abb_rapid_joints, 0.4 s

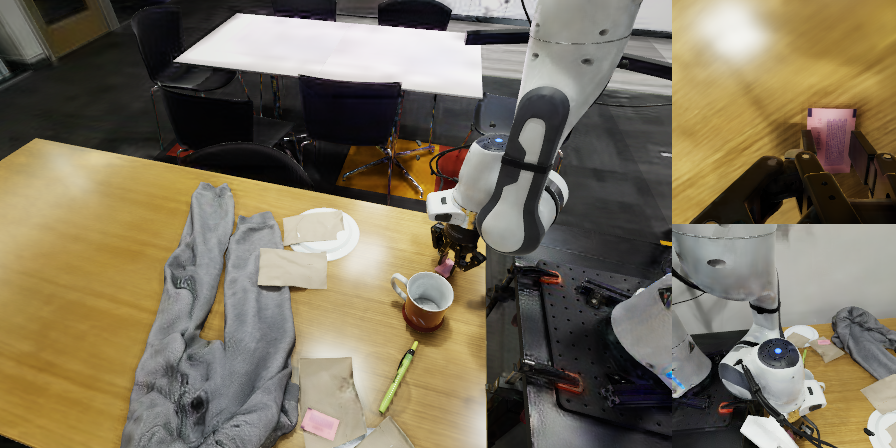R joints -29 38 0 -152 -1 191 -81, 322 -169 18, 1 -1 -100, -80 61 -2, 32. Camera 453 402 696, 17 -67 -72, -97 -25 1
MoveAbsJ [-28.7,37.8,0.3,-152.5,-0.9,190.8,-81.4], vmax, fine, tool0;
g_MoveTo 32.3;

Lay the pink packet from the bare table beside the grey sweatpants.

MoveAbsJ [-18.7,18.1,-0.5,-157.4,4.9,175.3,-69.2], vmax, fine, tool0;
g_MoveTo 0.0;
